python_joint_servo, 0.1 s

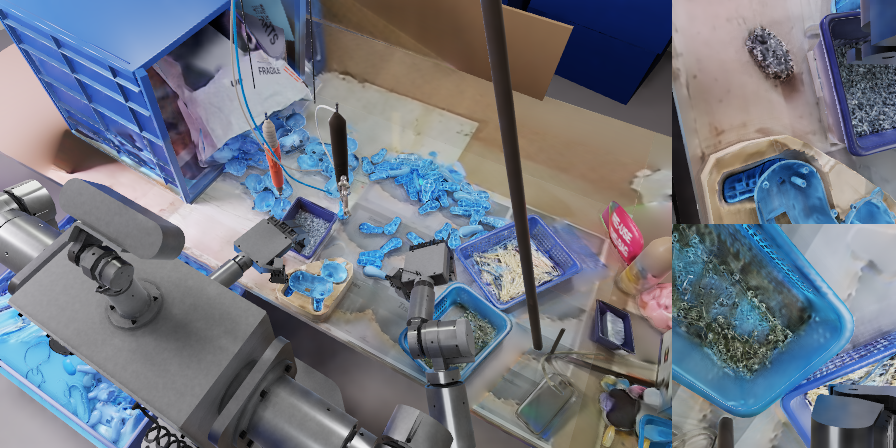R joints -90 79 -125 122 161 47 -5, 485 -281 174, 2 -31 -95, -99 10 -6, 82, tips -59 -47 147, -84 -141 146, -59 -159 143, -6 -90 64. L joints -71 -101 -46 91 -70 34 -86, 370 67 149, 0 -14 -99, 96 28 -4, 76, tips -58 69 138, -72 152 129, -51 180 130, -11 105 32. Camera -97 -384 1211, 49 31 -82, 52 -85 -1
right.servo_j([-1.570, 1.376, -2.186, 2.122, 2.817, 0.820, -0.082])
right.gripper.move(0.082)
right.move_thumb(-0.059, -0.047, 0.147)
right.move_index(-0.084, -0.141, 0.146)
right.move_middle(-0.059, -0.159, 0.143)
right.move_ring(-0.006, -0.090, 0.064)
left.servo_j([-1.237, -1.756, -0.806, 1.586, -1.221, 0.592, -1.502])
left.gripper.move(0.076)
left.move_thumb(-0.058, 0.069, 0.138)
left.move_index(-0.072, 0.152, 0.129)
left.move_middle(-0.051, 0.180, 0.130)
left.move_ring(-0.011, 0.105, 0.032)

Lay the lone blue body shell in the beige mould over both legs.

finish()
